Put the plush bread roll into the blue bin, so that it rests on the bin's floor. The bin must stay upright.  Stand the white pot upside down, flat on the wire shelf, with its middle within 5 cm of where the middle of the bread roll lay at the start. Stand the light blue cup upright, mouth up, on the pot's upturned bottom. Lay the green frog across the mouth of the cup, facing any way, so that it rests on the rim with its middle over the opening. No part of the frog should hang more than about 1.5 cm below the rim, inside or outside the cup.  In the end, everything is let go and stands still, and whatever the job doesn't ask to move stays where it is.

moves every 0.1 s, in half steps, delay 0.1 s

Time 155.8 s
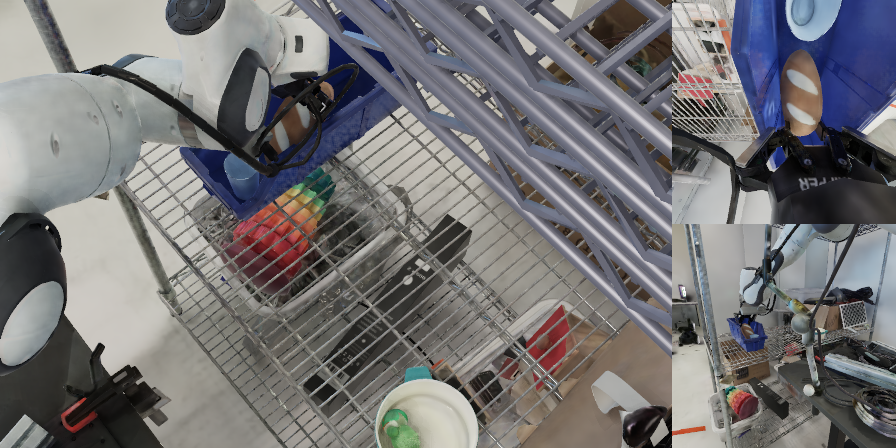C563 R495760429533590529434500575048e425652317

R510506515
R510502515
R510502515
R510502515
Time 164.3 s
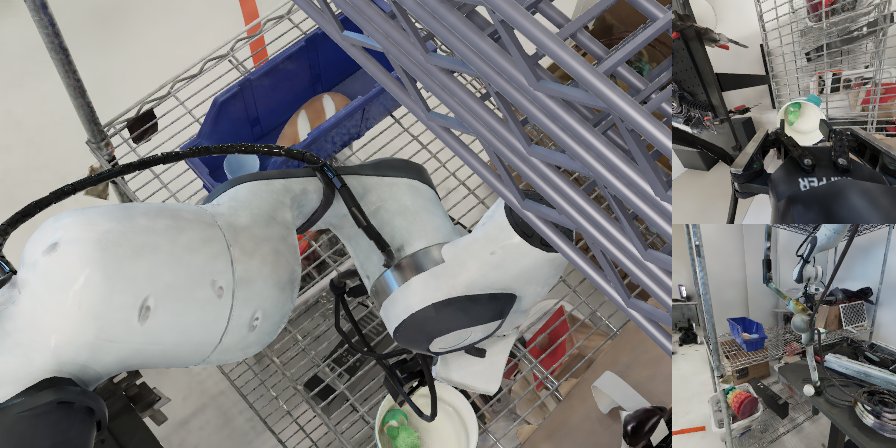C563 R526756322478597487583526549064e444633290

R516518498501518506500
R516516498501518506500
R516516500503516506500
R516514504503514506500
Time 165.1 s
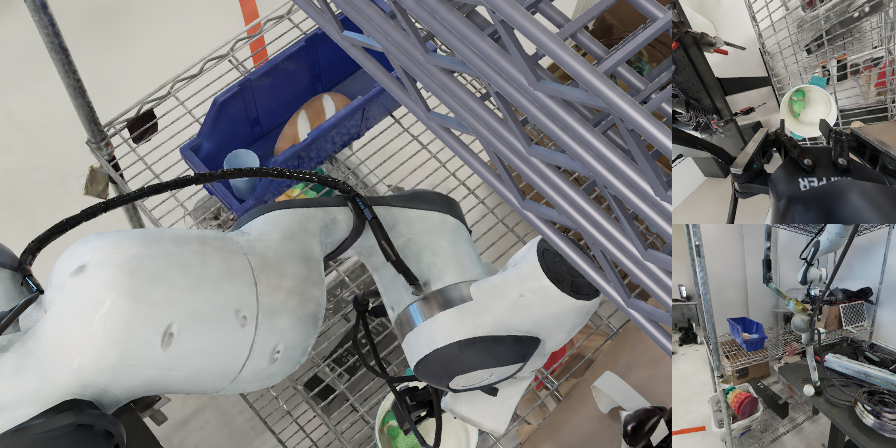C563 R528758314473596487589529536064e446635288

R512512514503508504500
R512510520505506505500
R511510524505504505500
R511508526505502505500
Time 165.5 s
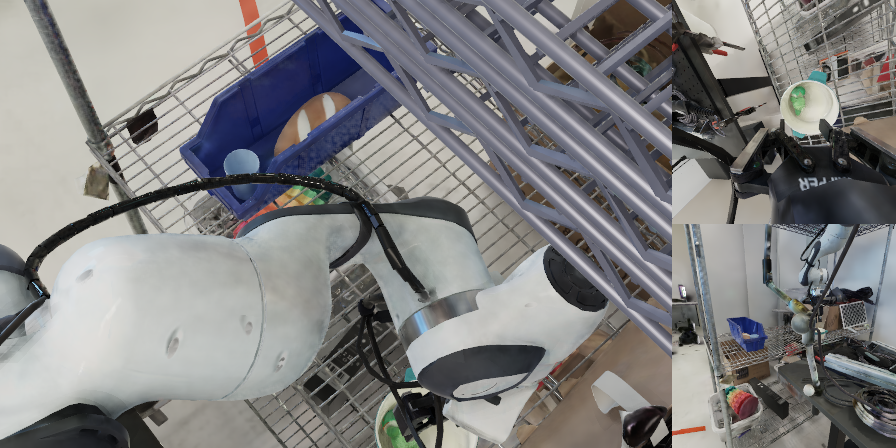C563 R528759313473595487590530533064e447635287

R511508526506502503500
R511508526506502503500
R511508522
R510504515
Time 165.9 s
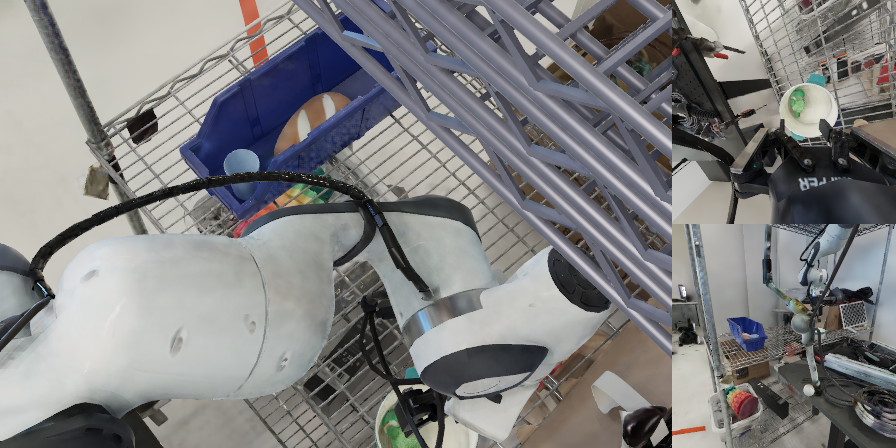C563 R528759314471595488590531532064e448636288

R509502509
R505498505
R502496500
R500496498
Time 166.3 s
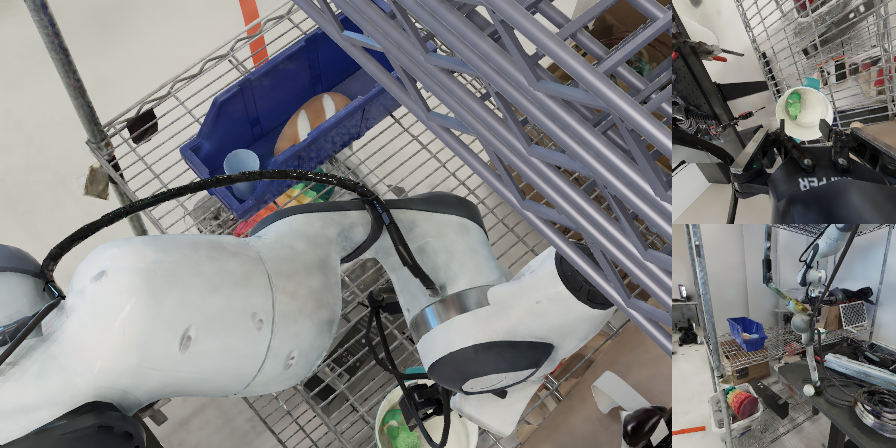C563 R530760316471595490590531532064e449639288

R498496498
R496498497
R496498499
R496498499
R496498499
R496498499
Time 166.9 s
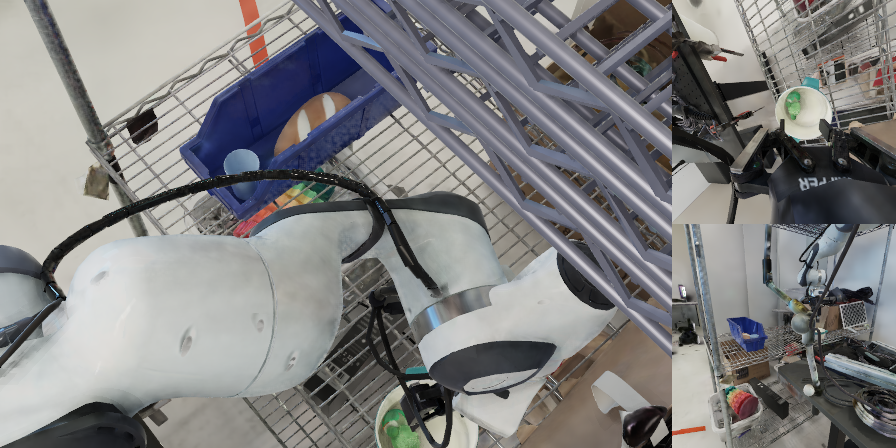C563 R530760316471595490590531532064e449639288

R496498499
R496498499
R496498499
R496498499
R496498499
R496498499
R496498499
R496498499
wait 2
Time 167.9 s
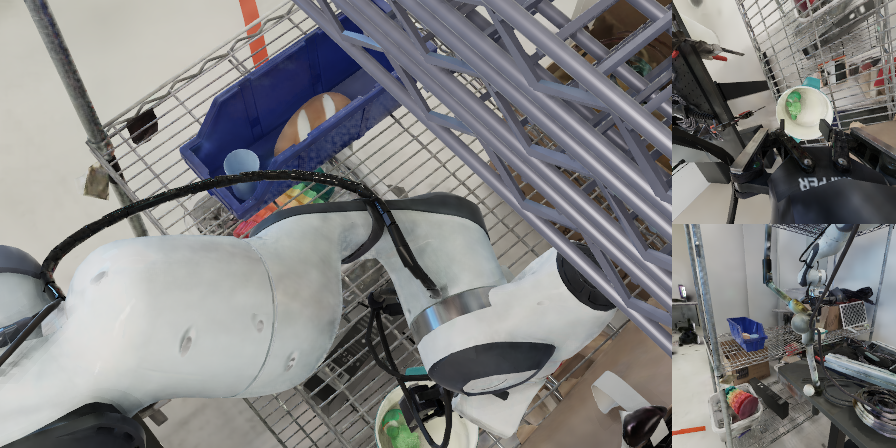C563 R530760316471595490589531533064e449639288

hold
hold
hold
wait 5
R498526502500502502489
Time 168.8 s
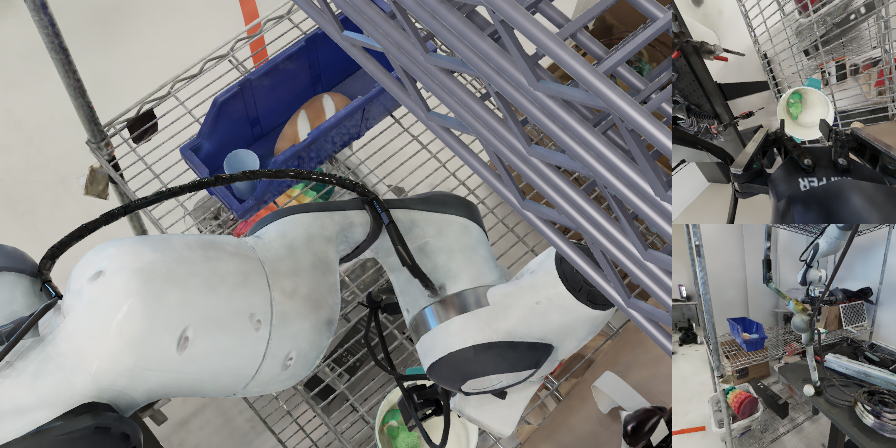C563 R529759316471595490589531533064e449638288

R492552501497504504489
R486572500497506506484
R488586500497506504493
R490586499498506502495
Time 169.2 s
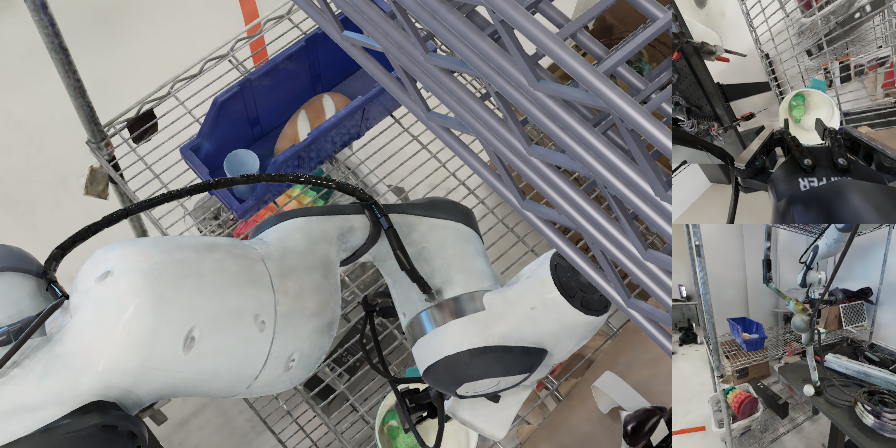C563 R526764316468594490589533532048e449640289

R492576499
R498554500
R500544500
R500536500
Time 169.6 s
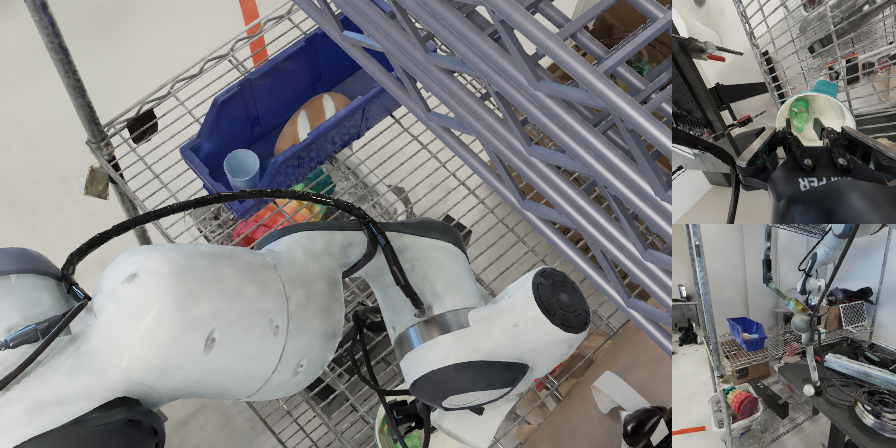C563 R524773315467594489588535531045e451644290

R498536500
R500530500
R502530498
R502530498
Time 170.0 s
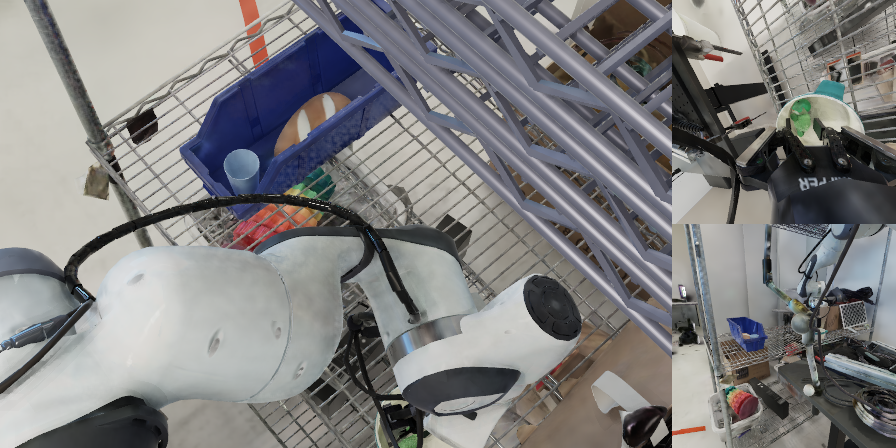C563 R522776315467594489589534531045e451644291

R502530500
R502532500
R500532500
R504528501
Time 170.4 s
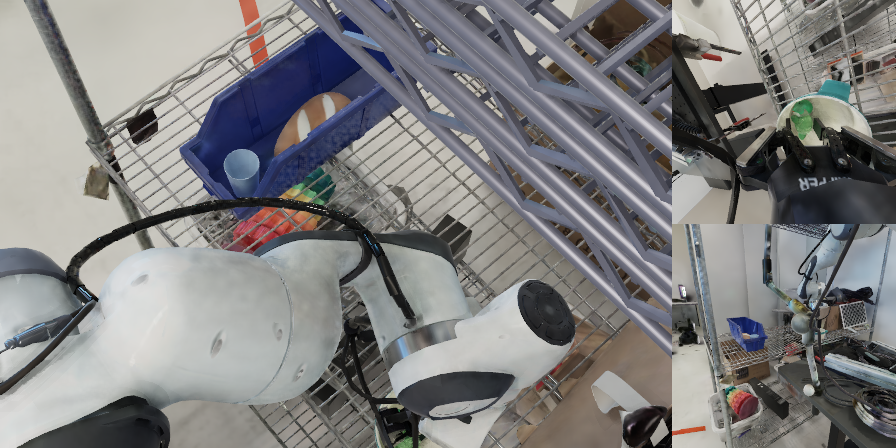C563 R521779314467594489589534531045e451645291

R506522501
R508518501
R508516503
R508514503500504500460
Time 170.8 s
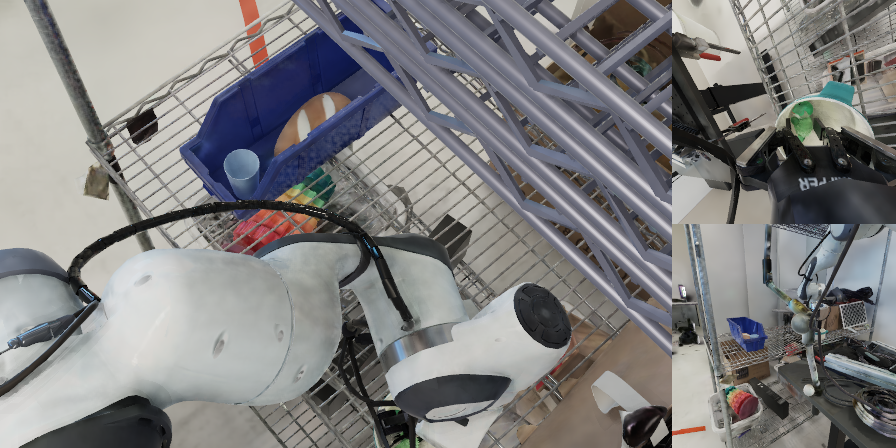C563 R521780314468594489589534531045e451646291

R508514501500504500460
R508510501500502500460
R510506503500502500469
R508502503500502500470
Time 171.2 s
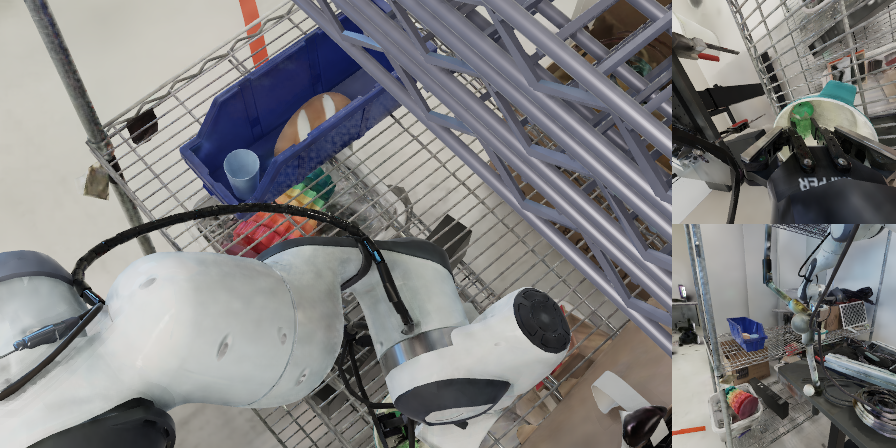C563 R521782314467594490589534530030e452646291

R506502503500502500470
R502502502500502500470
hold
R496502499
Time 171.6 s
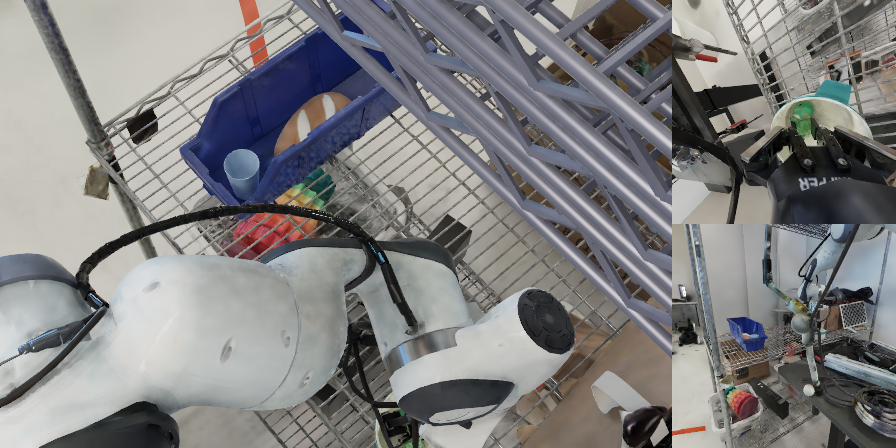C563 R522782314468594490589534530030e452647291

R496502499
R496502499
R496502499
R496502499
R496502499
R496502499
R496502499
R496502499
R496502499
R496502499
R504476503
R514452504
R521424507
R527402508
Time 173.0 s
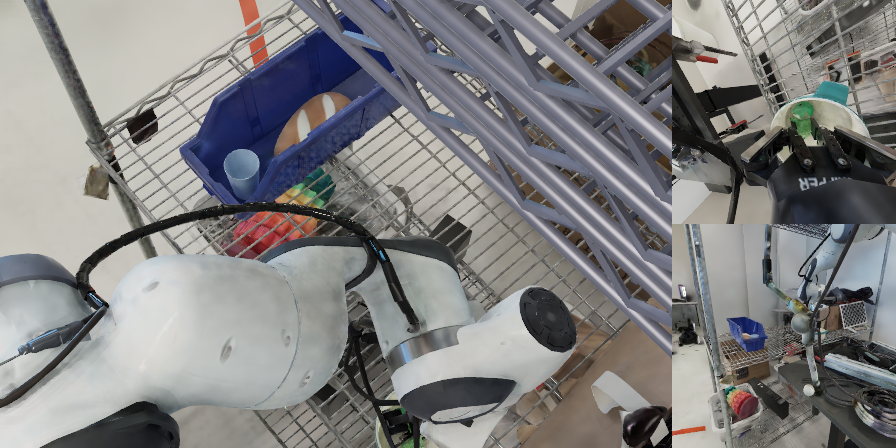C563 R523781315468594491589534529030e452647290

R523368507
R518342504
R517350524497498494490
R516366546498498486490
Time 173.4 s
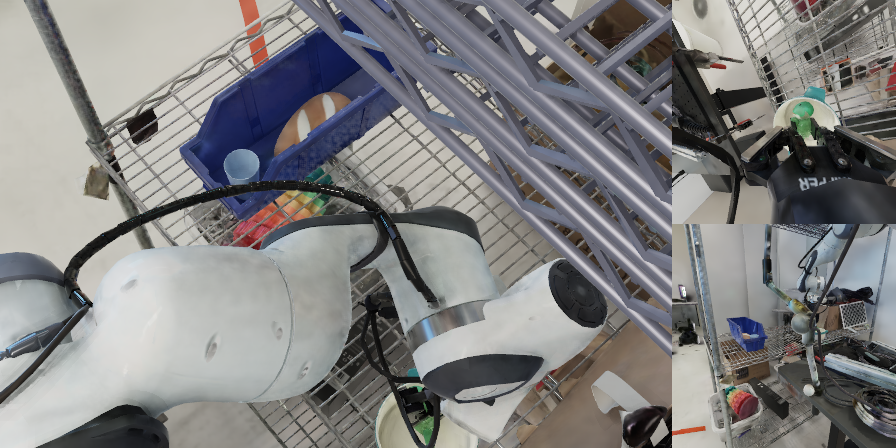C563 R527767319467594493590533529030e451643289

R516414567499496480490
R512454576499496476490
R516486581500496472490
R515496554499498478490
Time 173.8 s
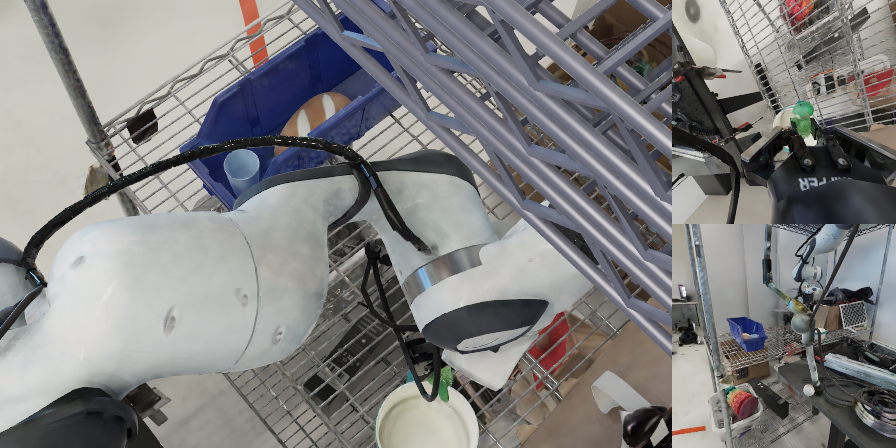C563 R530755331475597496592525530030e447638290

R517500553501498478490
R523502555501498476490
R529504568504498472490
R521500553501498478490
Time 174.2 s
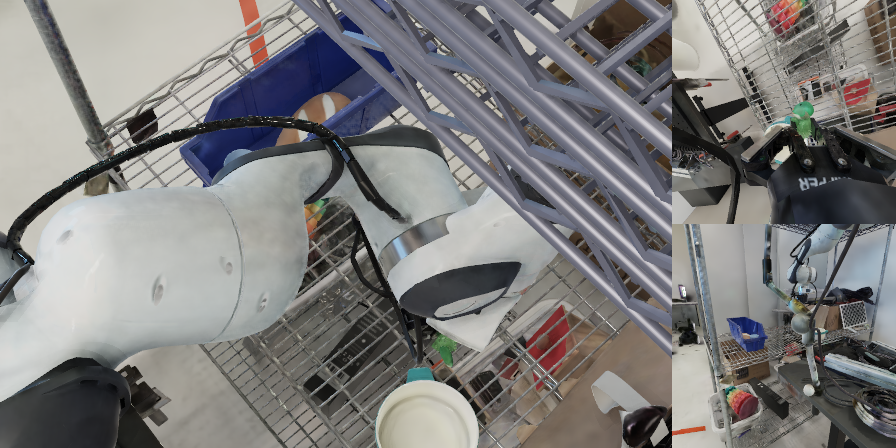C563 R532756341485599498594515530029e445639294

R520518551501498480490
R522536547501498480490
R528550550501498478490
R524564535500498484490
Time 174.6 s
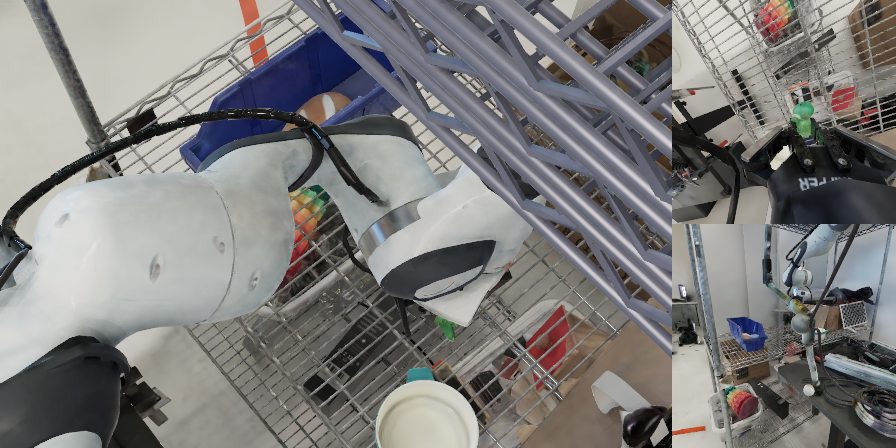C563 R533760349492600500595507530029e444641297

R519568523498498488490
R519560513497498492490
R519548507499498492490
R519534507499498494490
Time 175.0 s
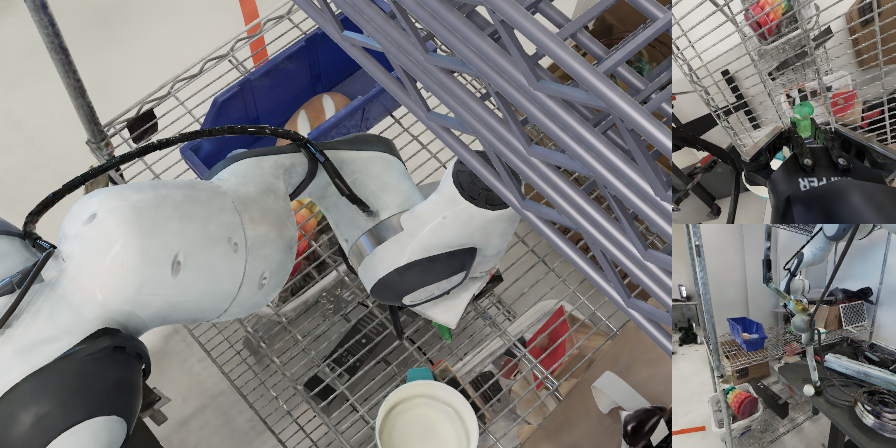C563 R534772353497600500595503530029e445648300

R517514508501498494490
R517506508
R515504508503498494490
R515504506
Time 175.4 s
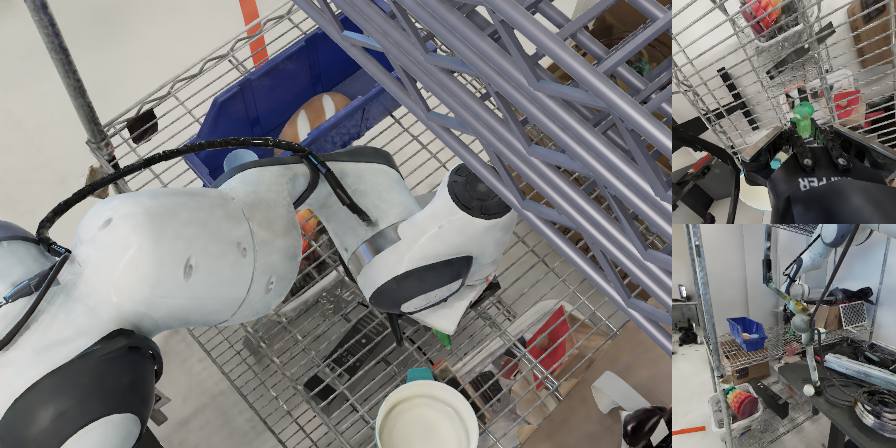C563 R535778353498600499595502531029e446653301

R513506506
R513506506
R513506508
R513504508
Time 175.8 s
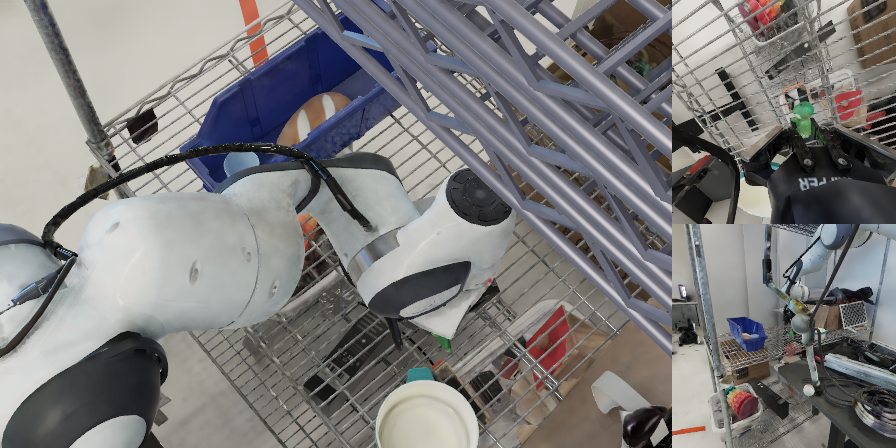C563 R535781353498600500595502531029e447654301

R513500508
R513496508
R514494504
R512494504
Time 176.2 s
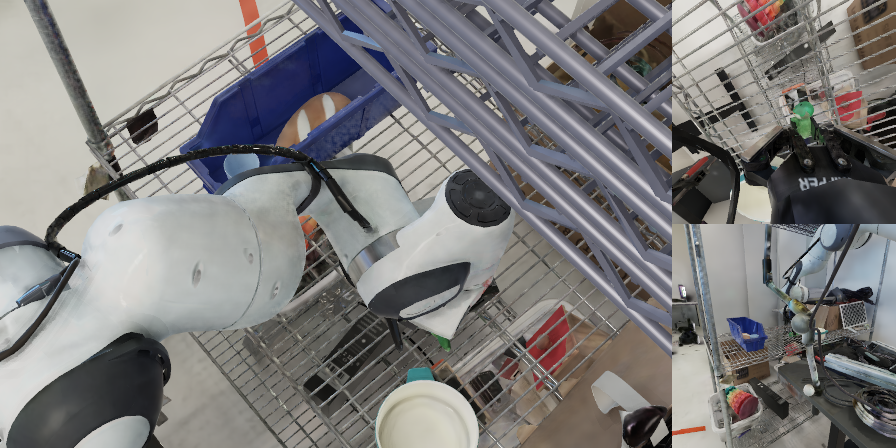C563 R535782353498600500595502531029e447655302

R512494504
R512494502
R512494502
R508496501
R506496501
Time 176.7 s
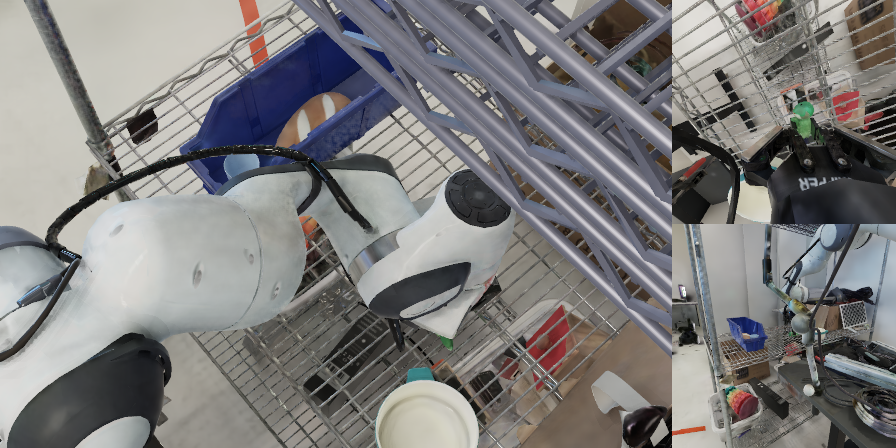C563 R536782354499600501595500531029e447655302

hold
hold
hold
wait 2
R498498500498498500523
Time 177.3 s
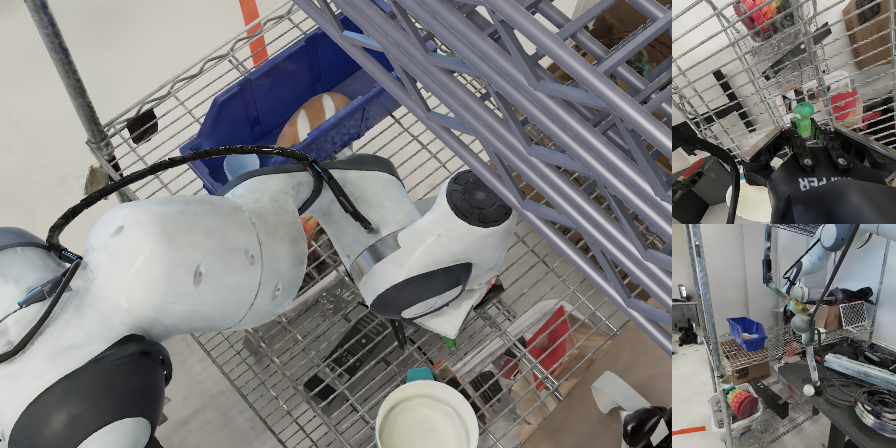C563 R537782354500600501595500531029e447656301

R498498500498498500523
R498500500498498500523
R498500498498498500514
R498500498498498500505
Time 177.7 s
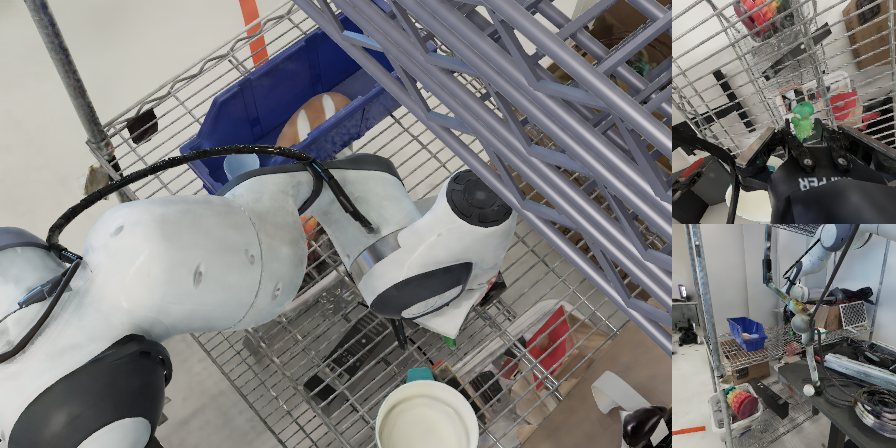C563 R537781354500600501595500531050e447656301

hold
hold
hold
hold
